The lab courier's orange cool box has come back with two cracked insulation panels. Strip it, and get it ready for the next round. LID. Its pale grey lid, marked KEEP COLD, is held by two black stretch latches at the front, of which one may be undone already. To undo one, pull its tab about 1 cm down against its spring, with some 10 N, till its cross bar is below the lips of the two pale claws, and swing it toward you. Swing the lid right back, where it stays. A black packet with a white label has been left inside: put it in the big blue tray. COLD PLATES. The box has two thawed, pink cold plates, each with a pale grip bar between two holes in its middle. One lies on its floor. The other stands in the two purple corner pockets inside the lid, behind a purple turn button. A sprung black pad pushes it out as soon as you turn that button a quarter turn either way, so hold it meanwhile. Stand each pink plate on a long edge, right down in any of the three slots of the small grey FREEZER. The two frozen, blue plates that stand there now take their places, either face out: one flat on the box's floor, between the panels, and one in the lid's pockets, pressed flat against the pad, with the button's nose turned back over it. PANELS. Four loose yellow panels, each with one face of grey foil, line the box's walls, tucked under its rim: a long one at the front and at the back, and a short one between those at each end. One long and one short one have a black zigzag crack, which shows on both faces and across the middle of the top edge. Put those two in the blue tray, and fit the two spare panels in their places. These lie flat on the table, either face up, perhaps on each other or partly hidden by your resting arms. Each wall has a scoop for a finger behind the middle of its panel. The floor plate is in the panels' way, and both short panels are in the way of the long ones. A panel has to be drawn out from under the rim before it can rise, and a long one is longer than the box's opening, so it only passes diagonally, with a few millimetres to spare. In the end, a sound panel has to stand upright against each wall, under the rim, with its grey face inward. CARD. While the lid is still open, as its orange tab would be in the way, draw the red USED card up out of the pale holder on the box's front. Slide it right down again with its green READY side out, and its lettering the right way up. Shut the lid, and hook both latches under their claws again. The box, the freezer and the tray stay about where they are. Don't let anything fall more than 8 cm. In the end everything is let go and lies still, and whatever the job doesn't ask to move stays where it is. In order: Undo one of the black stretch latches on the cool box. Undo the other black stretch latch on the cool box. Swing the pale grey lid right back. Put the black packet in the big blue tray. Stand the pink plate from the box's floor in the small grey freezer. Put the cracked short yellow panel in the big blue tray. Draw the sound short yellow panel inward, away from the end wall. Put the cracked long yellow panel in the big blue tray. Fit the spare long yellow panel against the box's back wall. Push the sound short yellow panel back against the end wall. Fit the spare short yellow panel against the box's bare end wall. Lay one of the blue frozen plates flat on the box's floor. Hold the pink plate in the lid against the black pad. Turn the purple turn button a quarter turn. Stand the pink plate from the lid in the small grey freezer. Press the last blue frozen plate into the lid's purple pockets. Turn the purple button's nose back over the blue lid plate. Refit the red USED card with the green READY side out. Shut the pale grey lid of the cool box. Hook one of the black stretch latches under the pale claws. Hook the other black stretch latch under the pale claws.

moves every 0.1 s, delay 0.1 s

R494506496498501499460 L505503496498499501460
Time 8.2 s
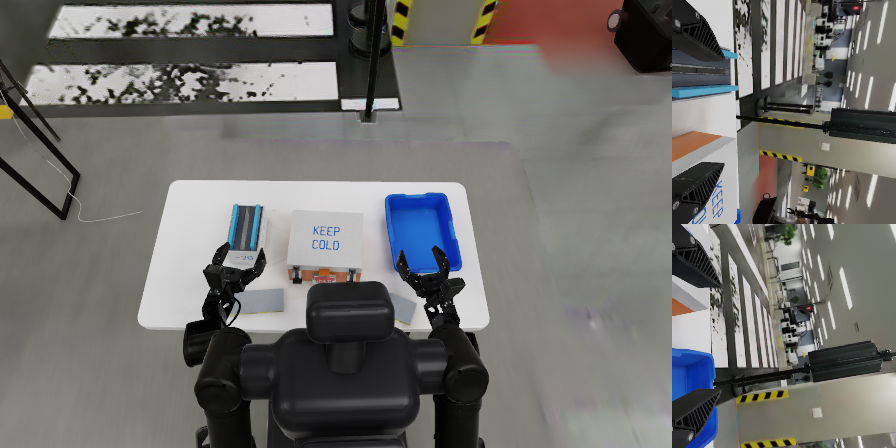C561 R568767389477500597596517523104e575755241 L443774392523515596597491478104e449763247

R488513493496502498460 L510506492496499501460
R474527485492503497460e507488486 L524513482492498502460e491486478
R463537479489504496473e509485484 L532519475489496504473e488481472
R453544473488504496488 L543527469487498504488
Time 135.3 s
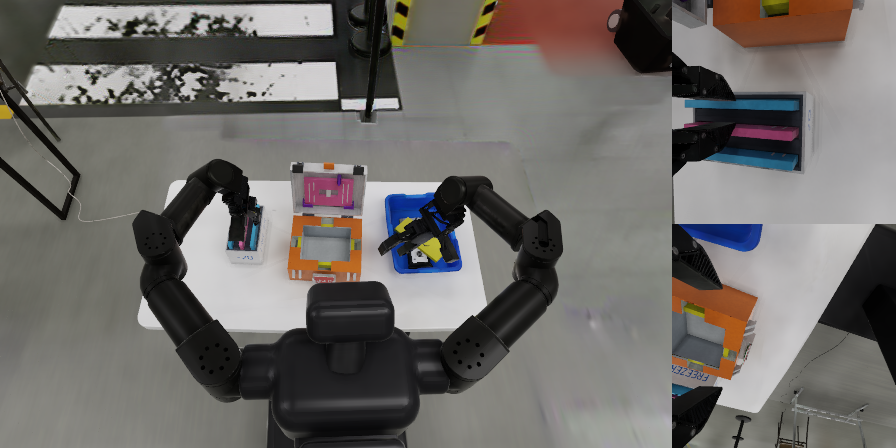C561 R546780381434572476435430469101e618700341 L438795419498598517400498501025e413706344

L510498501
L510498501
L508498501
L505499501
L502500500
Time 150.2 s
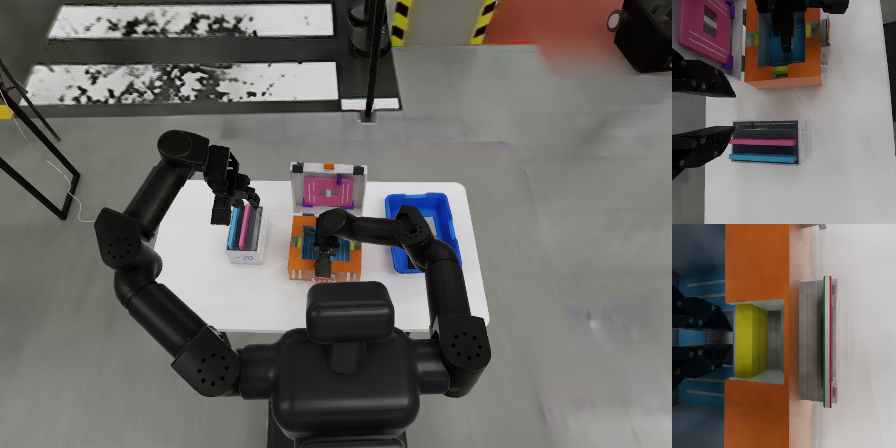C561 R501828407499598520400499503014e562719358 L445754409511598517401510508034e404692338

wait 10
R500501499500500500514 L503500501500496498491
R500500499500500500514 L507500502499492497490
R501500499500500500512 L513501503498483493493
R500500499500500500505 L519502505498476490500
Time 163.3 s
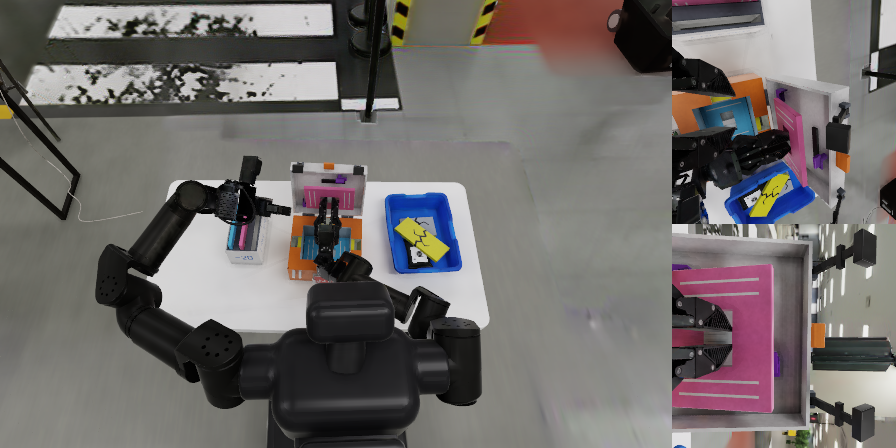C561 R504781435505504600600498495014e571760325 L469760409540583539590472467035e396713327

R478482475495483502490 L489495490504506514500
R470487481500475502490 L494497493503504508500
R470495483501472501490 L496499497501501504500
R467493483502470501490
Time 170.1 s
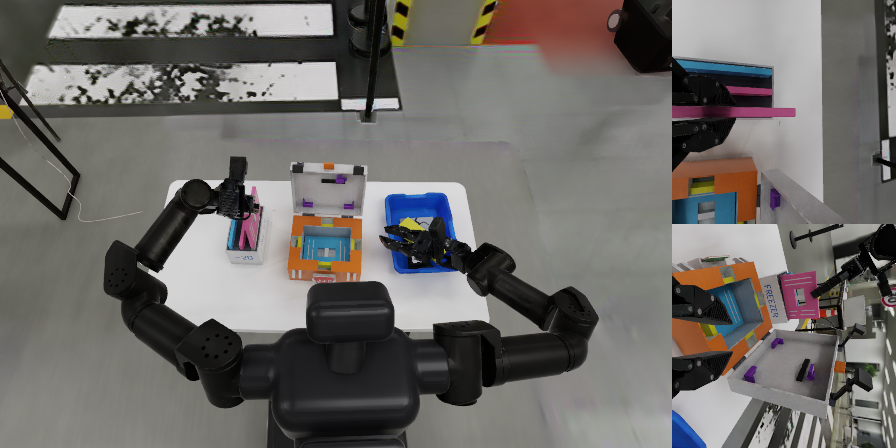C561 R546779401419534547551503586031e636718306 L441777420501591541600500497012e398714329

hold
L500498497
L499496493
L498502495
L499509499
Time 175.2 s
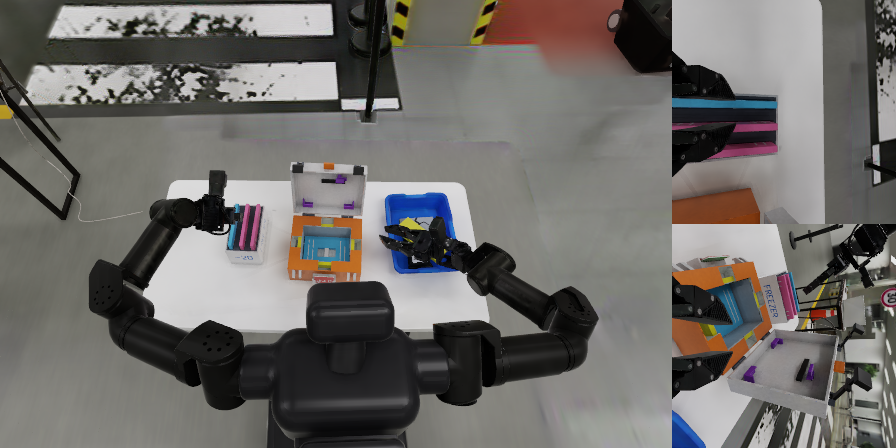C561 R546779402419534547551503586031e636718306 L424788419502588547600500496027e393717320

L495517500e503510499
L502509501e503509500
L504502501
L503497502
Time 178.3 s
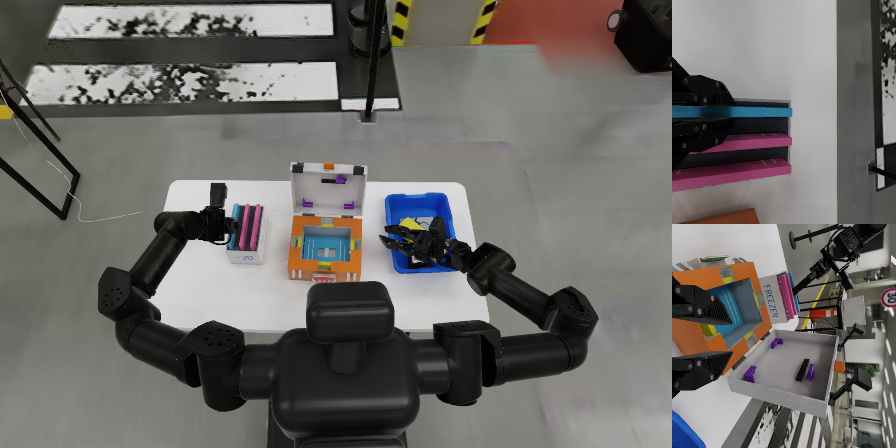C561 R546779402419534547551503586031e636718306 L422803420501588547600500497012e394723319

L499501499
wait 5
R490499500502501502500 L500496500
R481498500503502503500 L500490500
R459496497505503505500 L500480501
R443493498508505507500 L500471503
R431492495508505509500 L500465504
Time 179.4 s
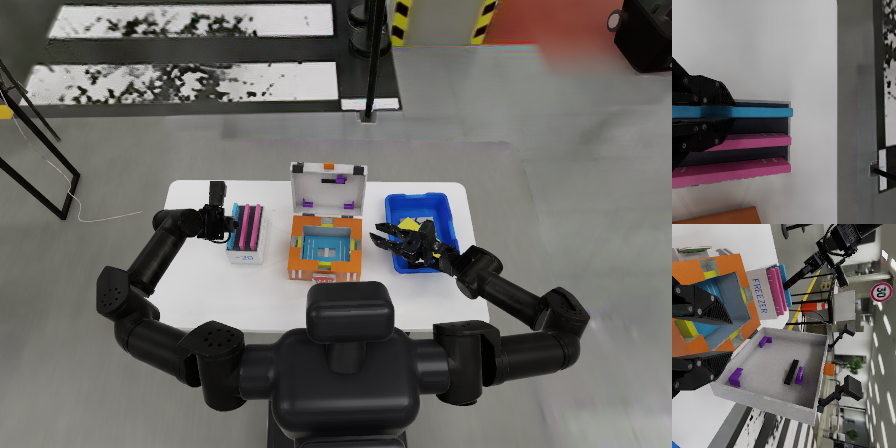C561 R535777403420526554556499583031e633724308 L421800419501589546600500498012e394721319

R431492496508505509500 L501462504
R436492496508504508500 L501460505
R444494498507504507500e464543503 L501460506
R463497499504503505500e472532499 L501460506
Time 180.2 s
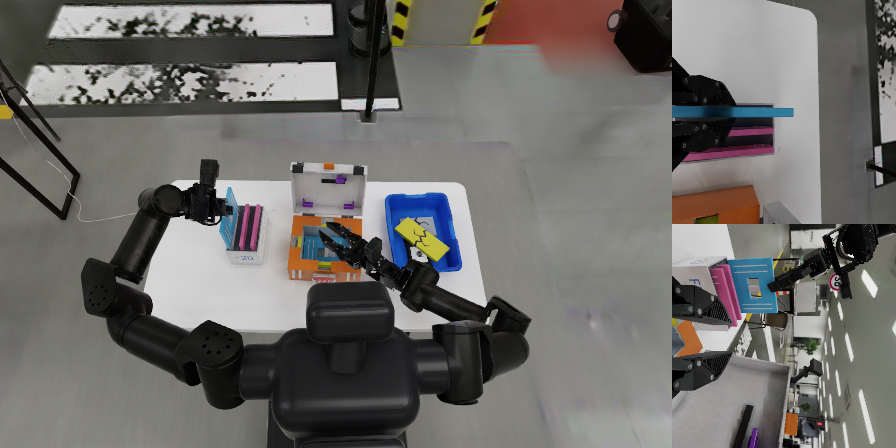C561 R499772402424504564564495577031e614748312 L422773418501590545600501496012e392713322

L541467501504518497490
L560481496502518498490
L567488496503515498490
L574494493502515498490
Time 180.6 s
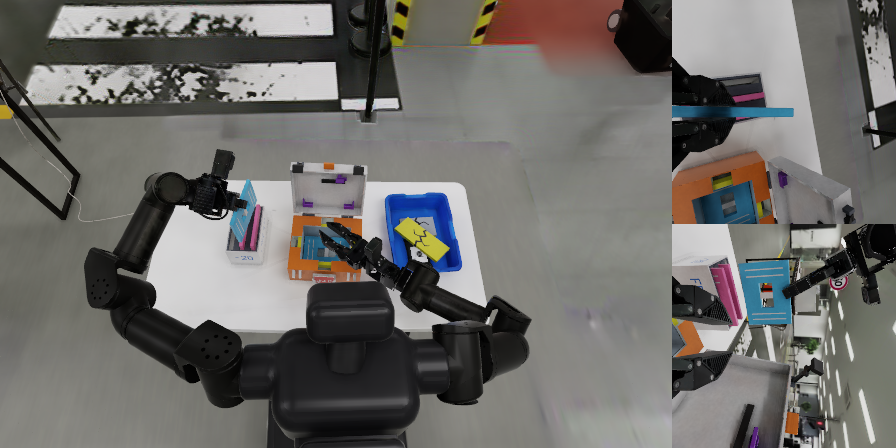C561 R499772402424504564564495576031e614748312 L443763416515588545596498472012e396711327

L572495492502513498490
L573494492502514498490
L572494492502514498490
L564493493502516497490
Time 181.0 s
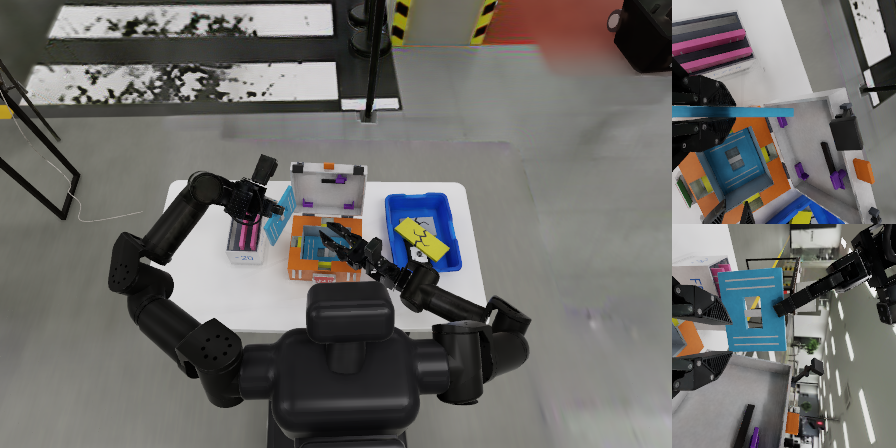C561 R499773402424504565564495576031e614748312 L472763412525587542589497454012e404713335

L556493493502518497490
L536493498502513498490e513492514
L525492500502510498490e507488509
L510493503502505500490
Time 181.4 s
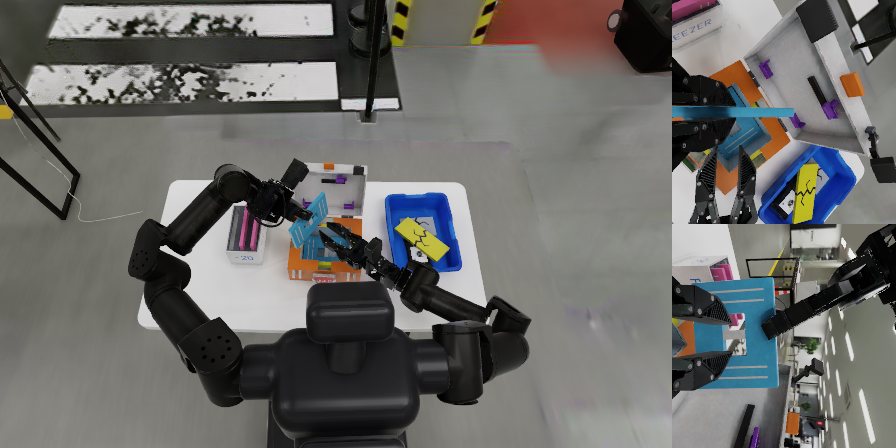C561 R499773402424504565564495576031e614748312 L488763410536586536577494437012e410713341

L505494501
L502494502
L502494502
L502494502
L502495501
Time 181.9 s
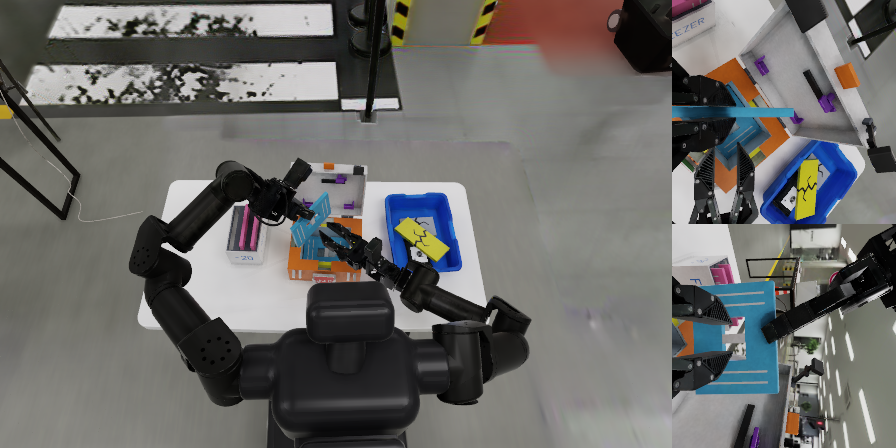C561 R499773402424504565564495576031e614748312 L489763410536586536577495436012e411712342

L502496501
L501496501
L501497501
hold
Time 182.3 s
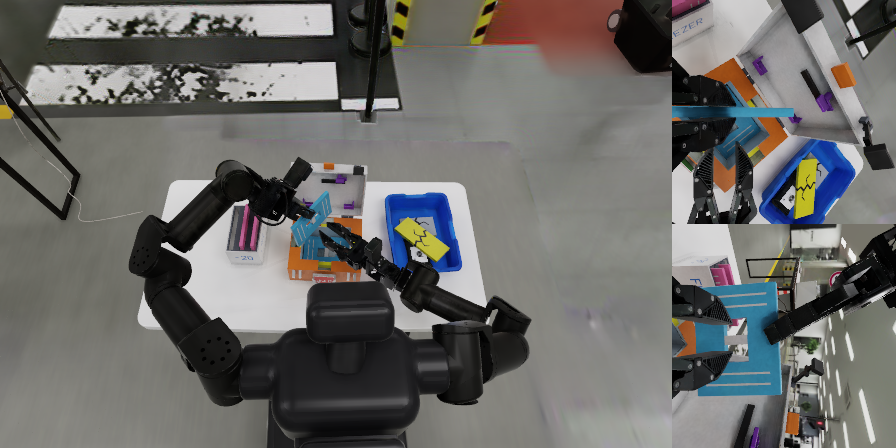C561 R499773402424504565564495576031e614748312 L490762410536586536576495436012e411712342

hold
hold
R494500506501500499500
R488500512502500498500
R484499517503500497500
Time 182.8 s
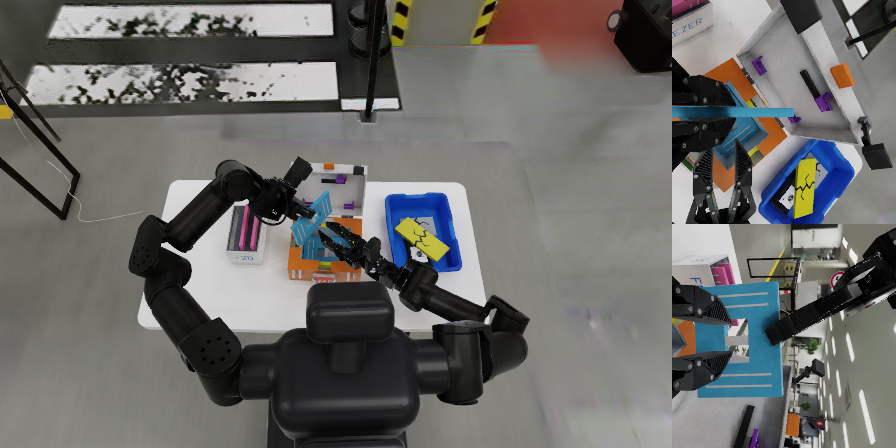C561 R497773404424504565564494576031e613749313 L490761410536586536576495436012e411712342

R482500519503500497500
R484500516
R486501512
R493501507500499500469
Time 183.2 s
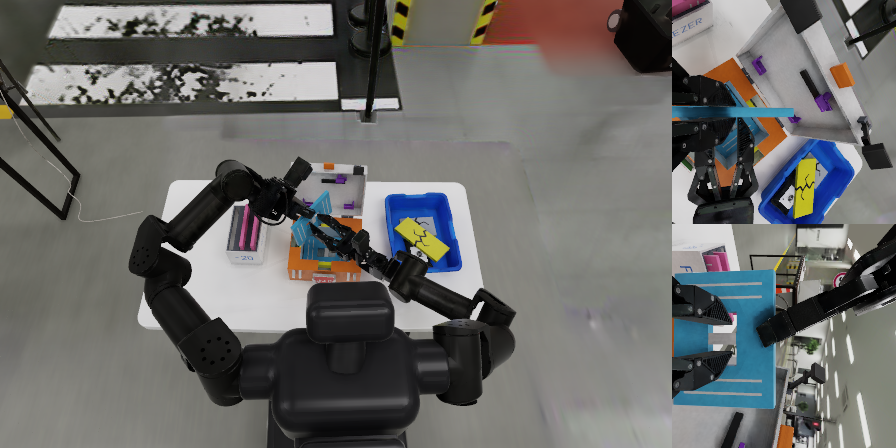C561 R491773410424504565564490576031e607751318 L490761410536586536576495436012e411712342

R497500502500499500469
R500500501500500500480
R499500500500500500487
R499500500500500500487
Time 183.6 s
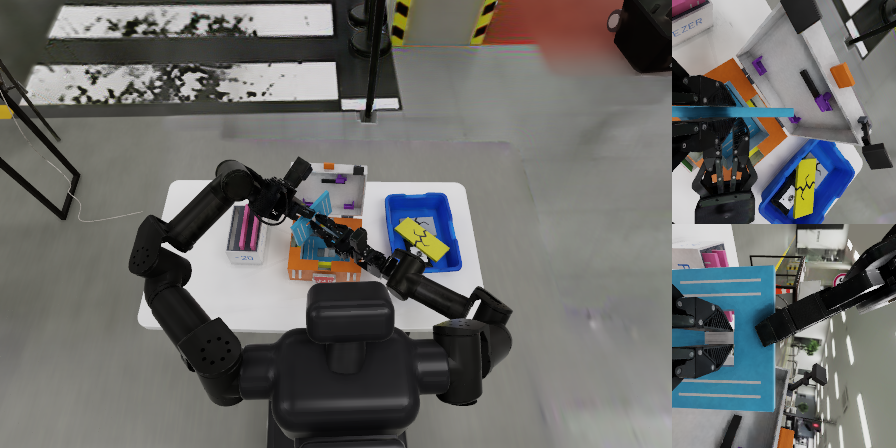C561 R490773411424504564564490576014e605752319 L490761410536586536576495436012e411712342

R499500500500500500487
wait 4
L500500500500500500523
L500500500500500500523
L500501499500500500519
R501498501 L499502499500500500507
R501498501 L498502500
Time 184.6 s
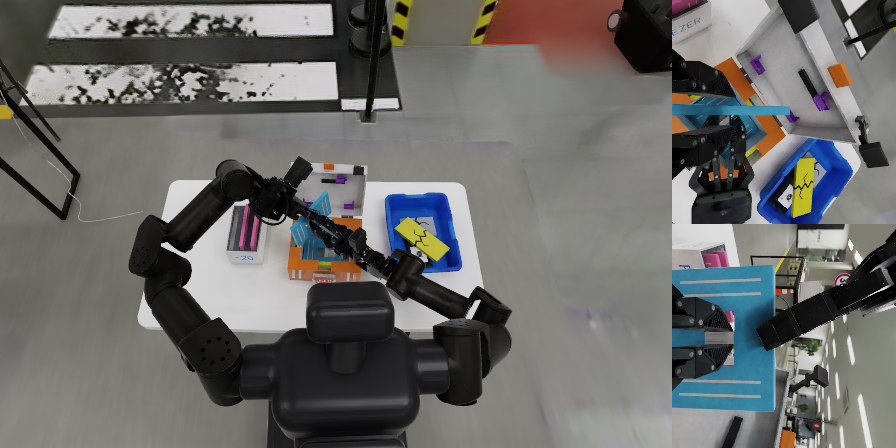C561 R489773411424505564564490576014e605752319 L490761410537586537576495436033e411712342

R501498501 L498501500
hold
hold
hold
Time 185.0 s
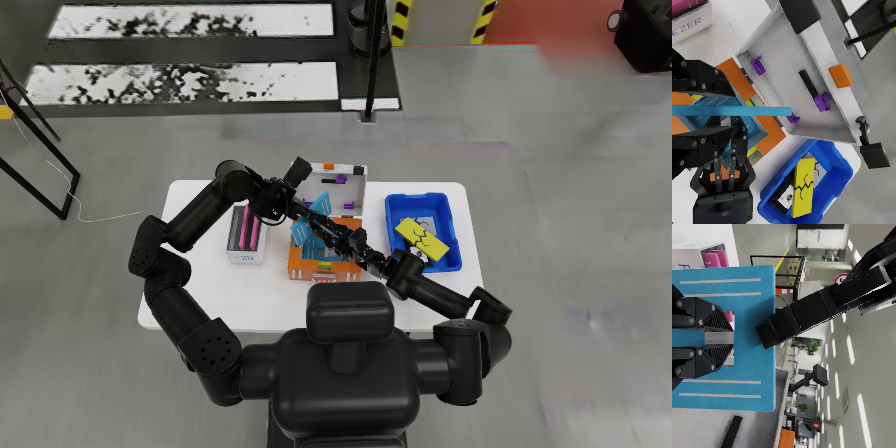C561 R490773411424504564564490576014e605752319 L490761410536586537576495436034e410711342

hold
L495490495
L490478491
R502501502499504500490 L491468492500500497500
R503501504499507501490 L494465492500500493500e483479489
R506503507499515502490 L508476503498498483490e486496488
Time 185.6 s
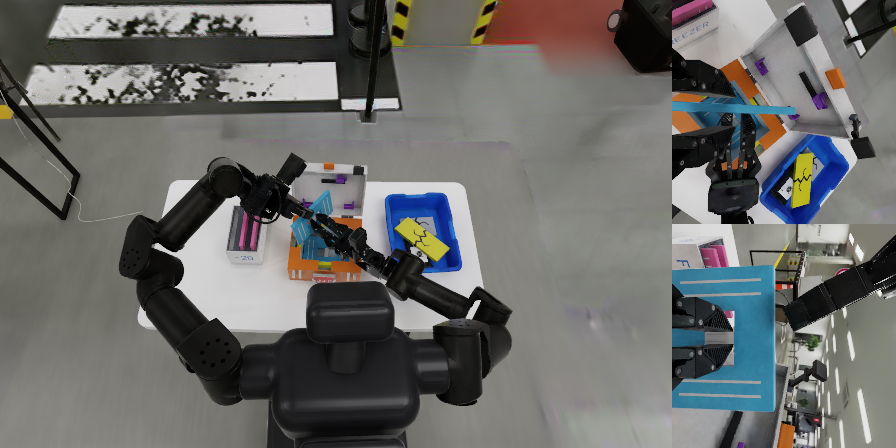C561 R490773412426504567567490574014e604752319 L487752406540585535576491436034e407709340

R509504511499523502490 L520489515497497476490
R508505510499526503490 L521501518493495472493
R510504512499528504490 L519502518490493470500
R511506513498529504490 L511505519487491470500
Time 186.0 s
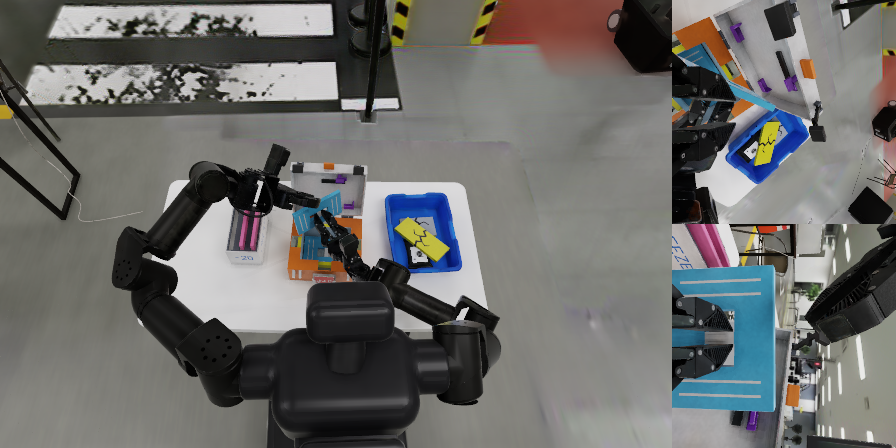C561 R495773418454502589589494546014e596758316 L496747411567567533570460441025e404713335

R512507514498529503490e451521490 L507507518485490471500
R510507514499525502490e451515494 L502510519484488472500
R510509515500522502490 L499513518483487473500
R508511519503515501490 L494518516482486474500
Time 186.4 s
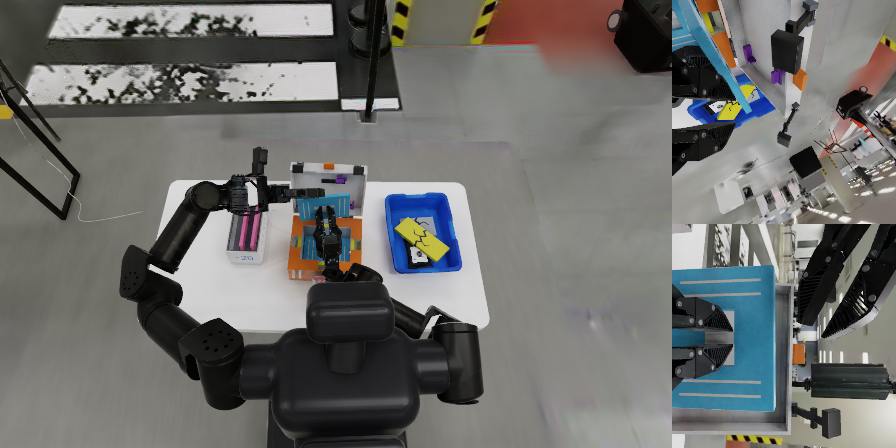C561 R500775424492501600600499508014e578765313 L498748419585541533551422463025e404724331

R504512521506508501490 L493520515482486475500
R506512519506505499490 L491525512481486476500
R503511515504502498490e489492518 L489527510480485476500
R501506508e498492517 L489527508482487479500
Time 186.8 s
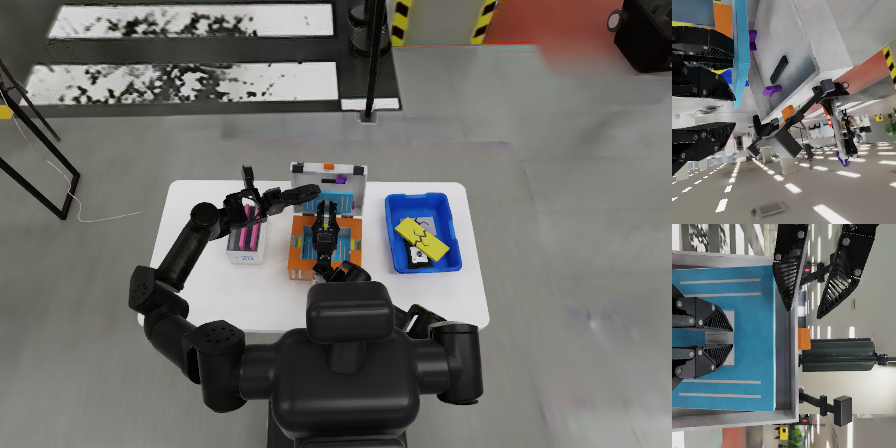C561 R502779432504494600600501496014e567765317 L495757425588516545518402499025e406736325

R499501503 L490525507484488482500
R497501499 L493517505489492488500e508519488
R499502499 L496512502493495493500e507514492
L497502503497497496500
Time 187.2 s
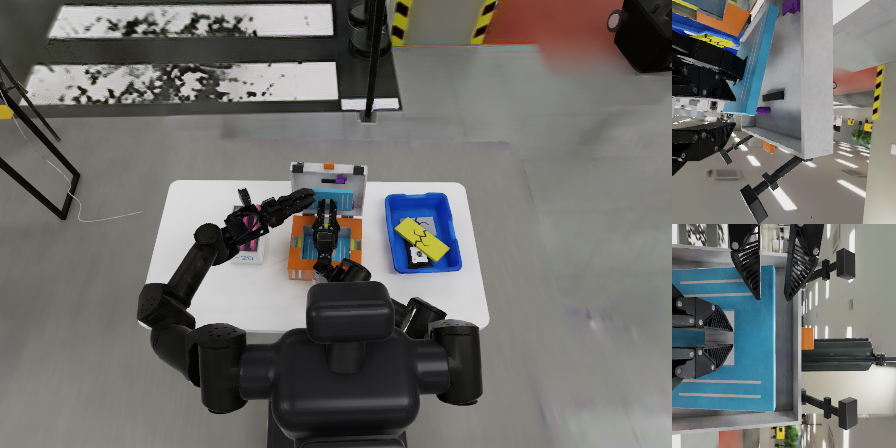C561 R502779433504493600600500496014e567763320 L492764427584508553500401516025e408743320

Re502497506 L499501501
Re502497506
hold
hold
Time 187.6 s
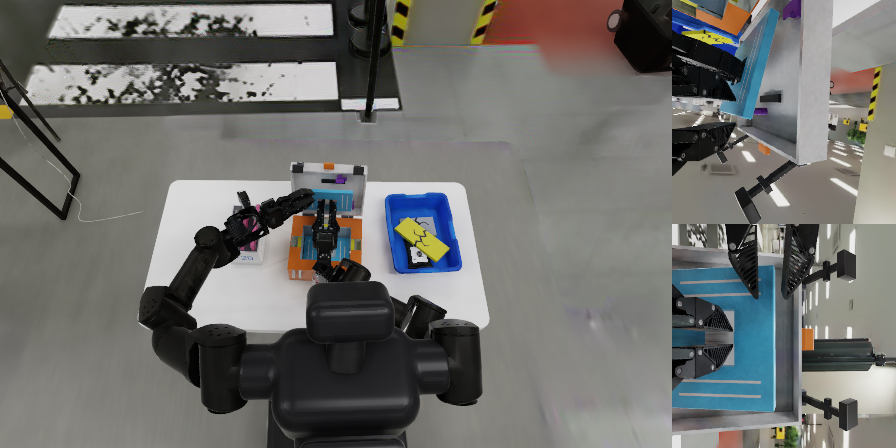C561 R502779433504492600600499496014e567763321 L491765427583508554498402518025e409744319

hold
hold
hold
hold
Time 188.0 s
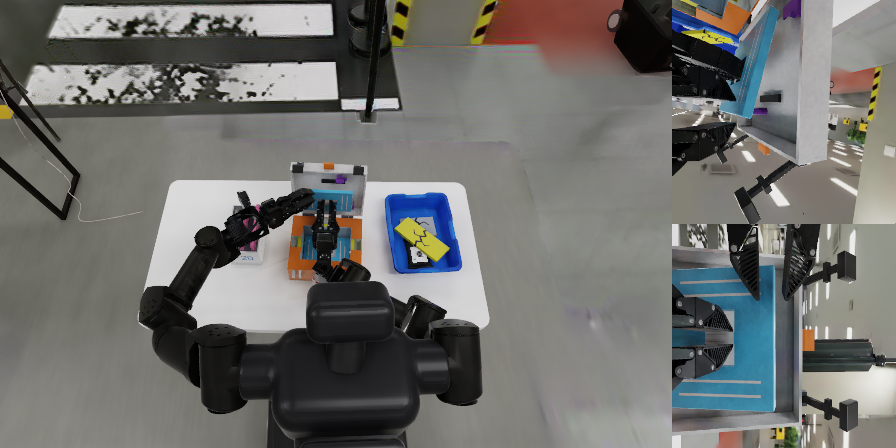C561 R502779433504493600600499496014e567763321 L491765428583508555497402518025e409744319

hold
hold
R501501506502500500490
R501502511503500500490
R501504515502501500490
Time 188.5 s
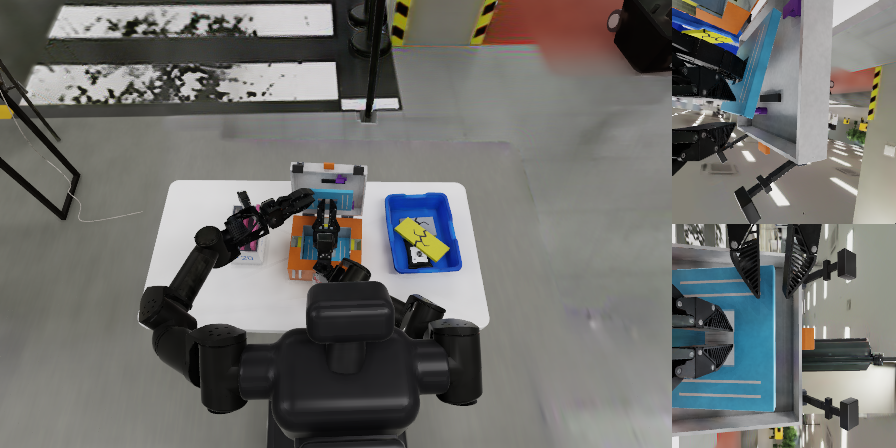C561 R502780434504491600600500496014e566762322 L491764428583507555497402518025e409744319

R501504516502501500490
R501504516e486491514
R502504515501500500490e488490514
R499505508
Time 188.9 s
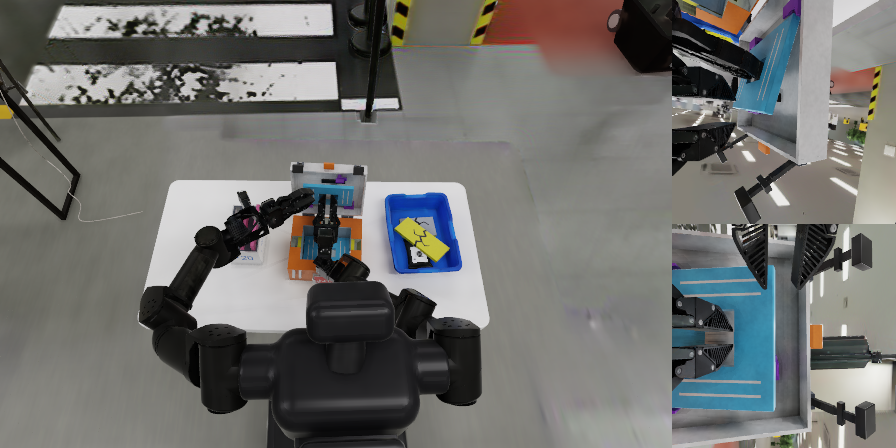C561 R503781441505489599600501495014e560760326 L491764428583507555497402518025e409744319

R498511502499500499490
R500511502494500499490
R499504504491499499490
R499501504489500500490
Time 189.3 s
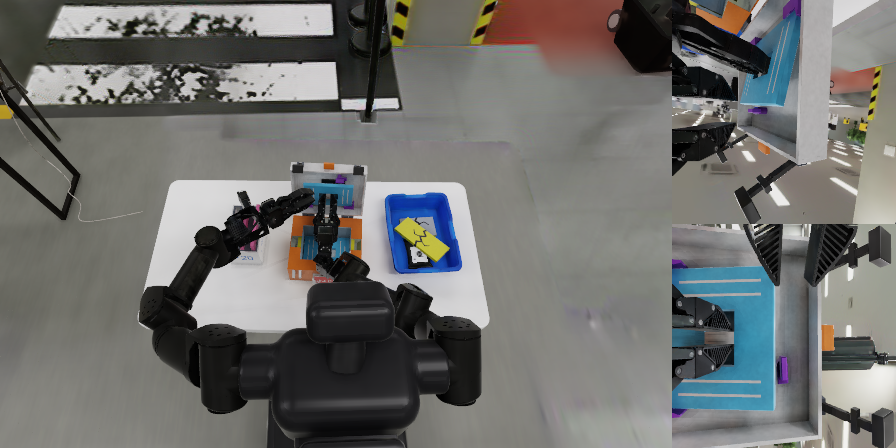C561 R503784442505493600600500495014e560758328 L491764428583507555497402518025e409744319

R500502504488500501490
R500502504488500501490 L506500503
R499502504487500500490 L512501507
R499502504489500500490 L522503513
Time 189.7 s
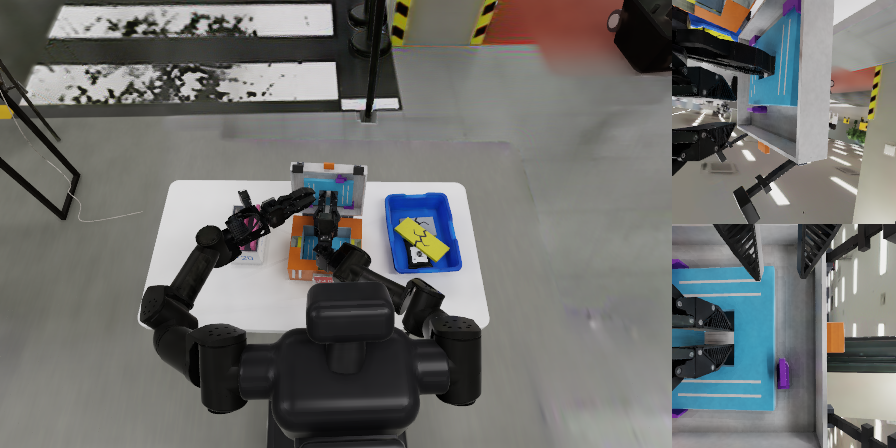C561 R503785445505513599600500495014e567757331 L493764429584507555497402517025e411745321

R499502503492499500490 L528505518
R500502501495499500490e507493509 L523503514
Re505493508 L514502510
L505503505
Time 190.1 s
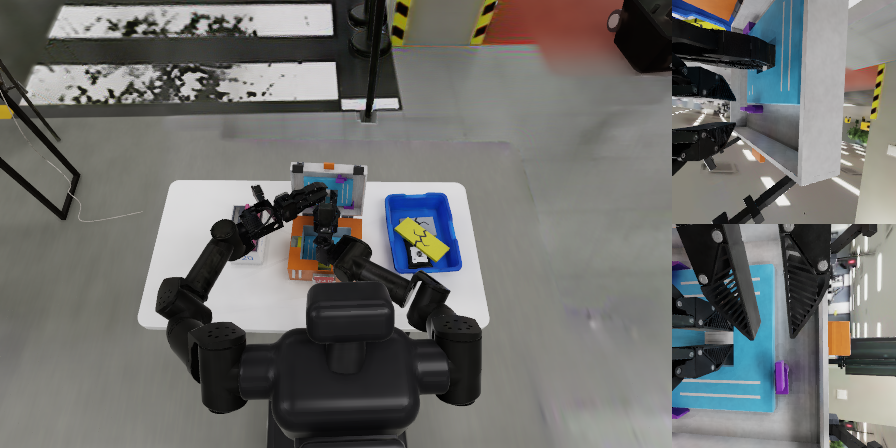C561 R503785446504521598600500496014e569755333 L502765434584507554497402517025e417746326

L503502501
L500503500
L500503500
L500502500
L501502500
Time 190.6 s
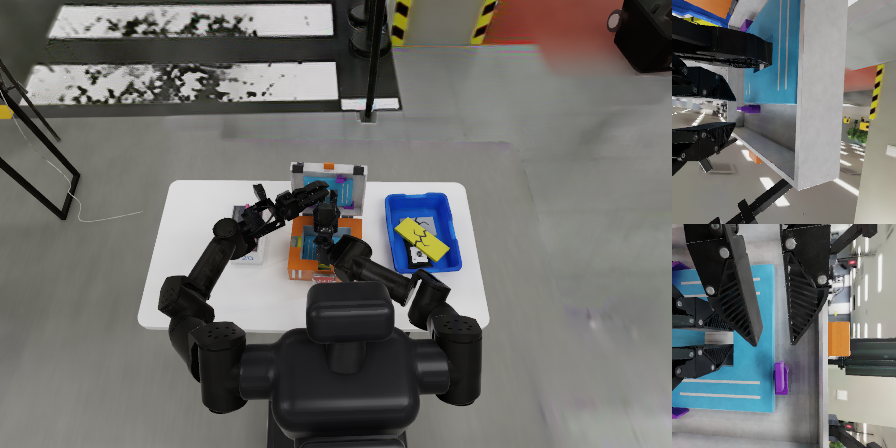C561 R503785446504521598600500496014e569754334 L503765435584507555497402518025e418746327

hold
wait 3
L507502503
L514503507
L518503509
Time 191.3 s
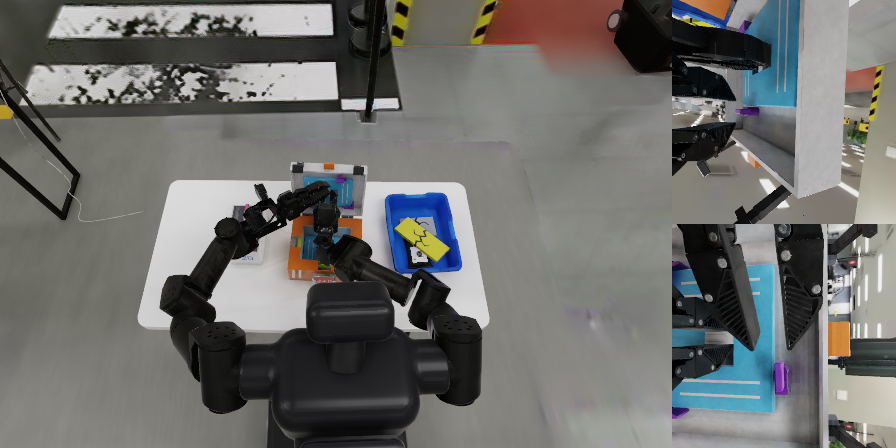C561 R503785446504521598600500496014e569754334 L506766436584508554497402518025e420746329

L518503510
L516502509
L514501508
L506500506500500500476
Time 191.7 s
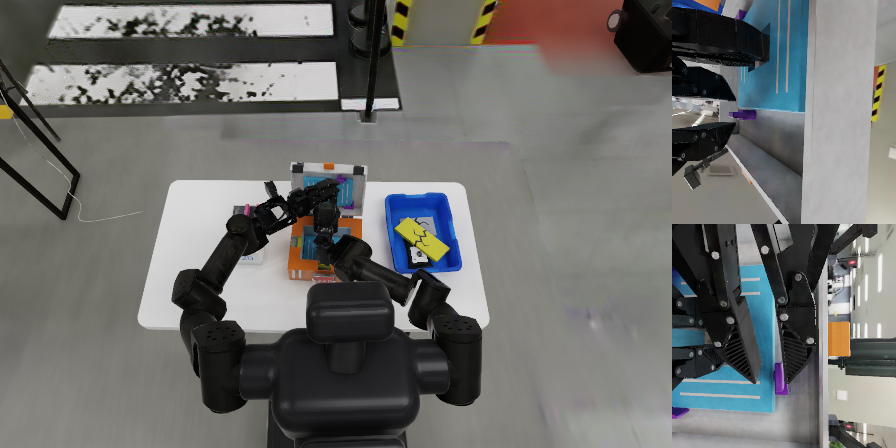C561 R503785446504521598600500496014e569754334 L512767440584508554497402518025e425746332

L501499502500500500476
L499499500500500500485
L500502499500500500494
L500502499500500500494
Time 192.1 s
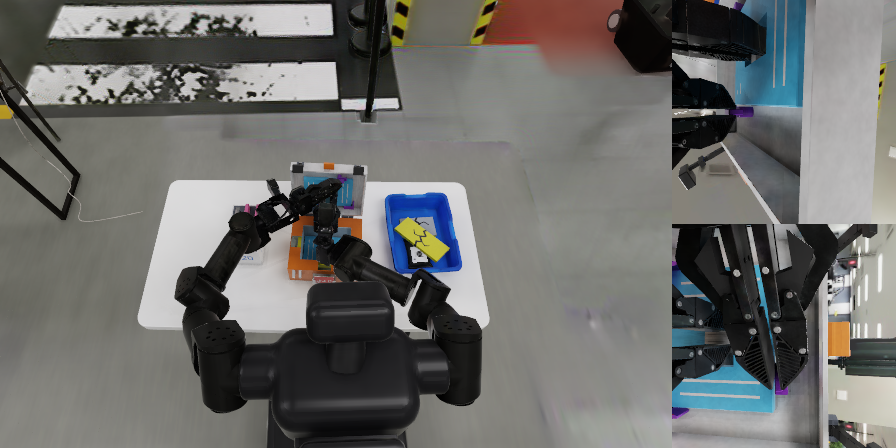C561 R503785446504521598600500496014e569754334 L513766441584507554497402517007e427746333

L499502499500500500494
L500502499
L500502499
L500502499
L500502499
L500502500500500505508
L500502500500499509500
L500503500501498518500
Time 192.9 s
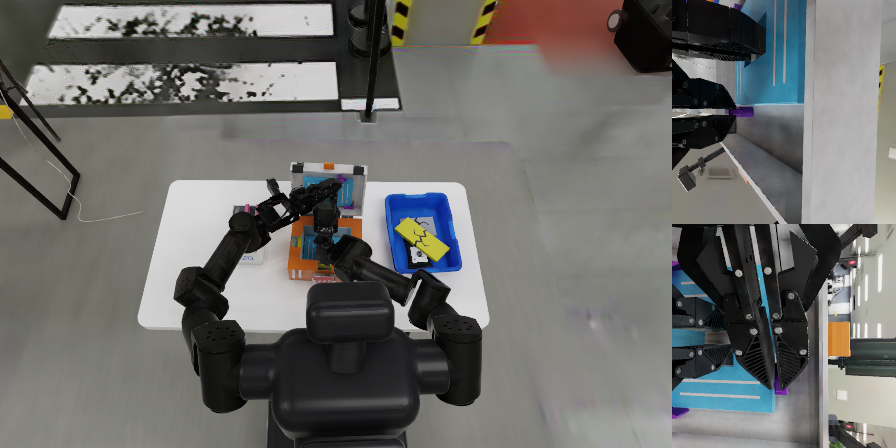C561 R503785446504521598600500496014e569754334 L513766441583510555501401517007e426745333

L500503500502497525500
L500503499503498529500
L501503499503499529500
L501503499503500530500e504492510
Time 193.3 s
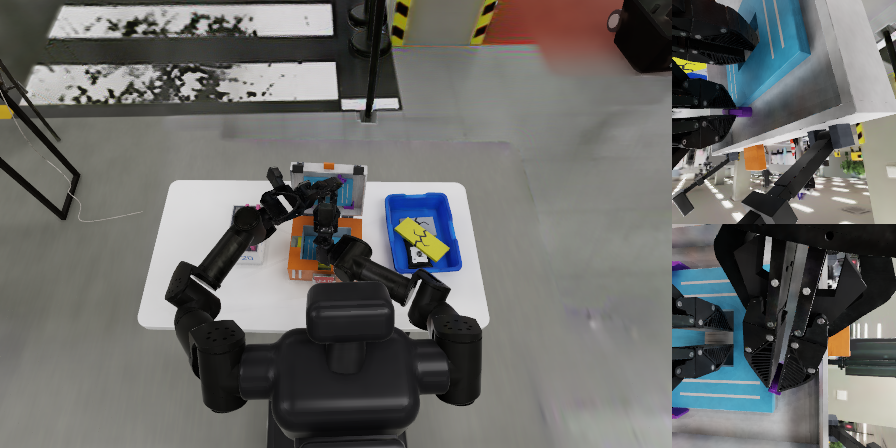C561 R503785446504521598600500496014e569754334 L513767441572537558535408515007e422743333

L500504499504501530500e509491513
L500504499504502529500
L500504500503502529500
L500504500502503530500
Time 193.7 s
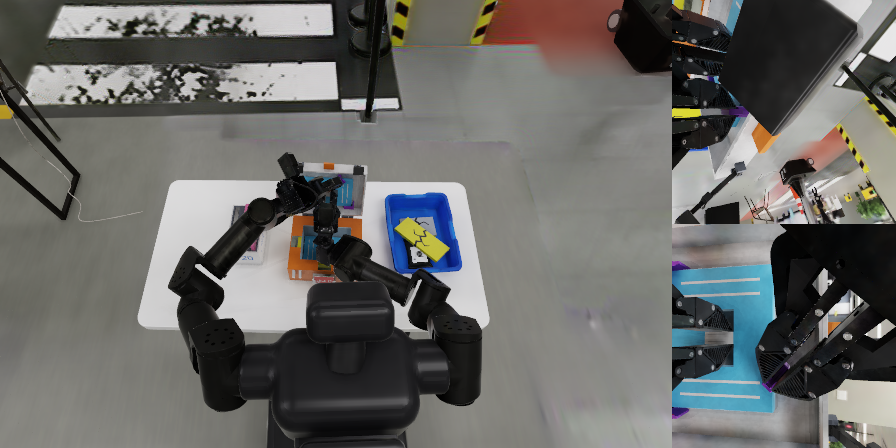C561 R503785446504521598600500496014e569754334 L513767441551561561571430509007e425738339

L499504500502504530500
L499504500502505529500
L499504500501505529500
L499504500500505528500
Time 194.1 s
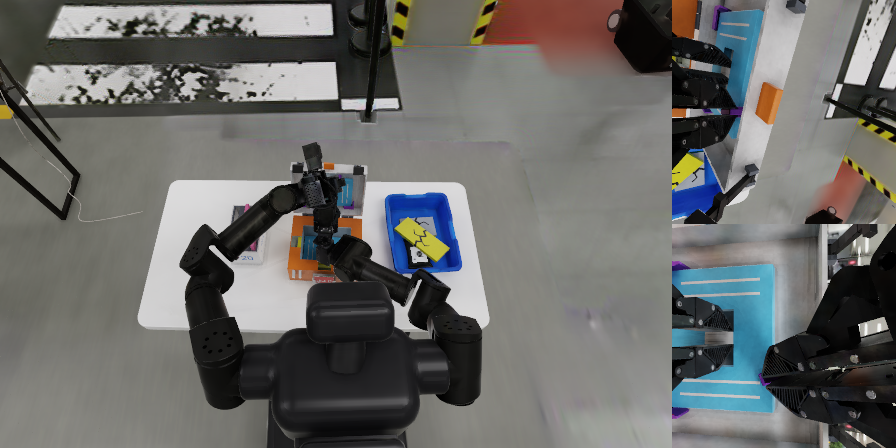C561 R503785446504521598600500496014e569754334 L512768441522576561596471502007e435727349

L498504500500505526500
L498503500500504518500
L499503500499502511500
L499503500499501505500
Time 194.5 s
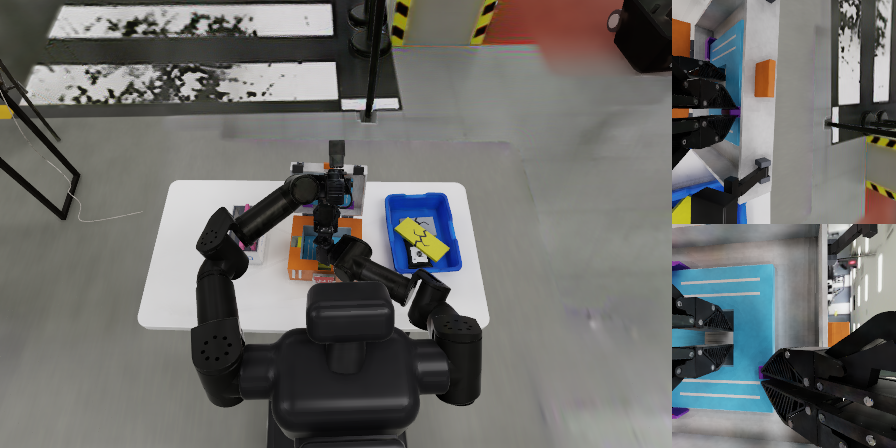C561 R503785446504521598600500496014e569754334 L512768441503580560600498497007e443720354

L499502500
L499502500
L499502500
L499502500
L499502500
L499502500
L499502500
L499502500
L499502500
L499502500
L499502500
L499502500
R500501500500500500514 L499502500500500500516
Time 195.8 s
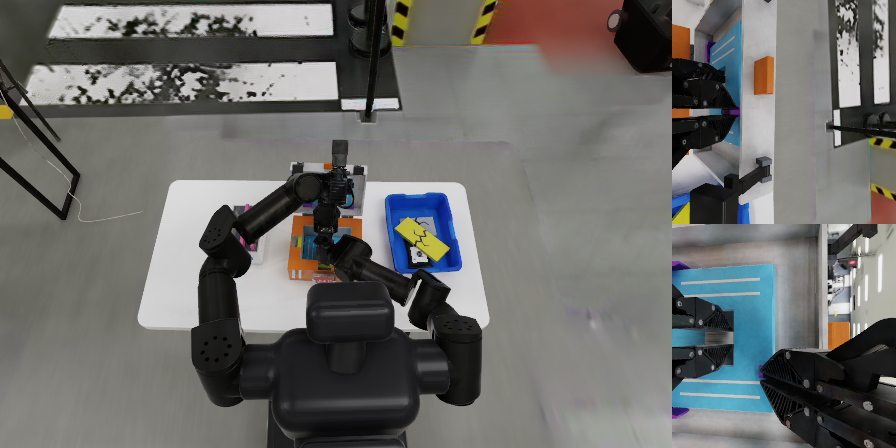C561 R503785446504521598600500496014e569754334 L512768441503580560600500496007e444719354

R500501500500500500514 L499502500500500500516
R500500500500500500512 L500499500500500500512
R499497500501500501505 L501498500
R498497500 L501498500
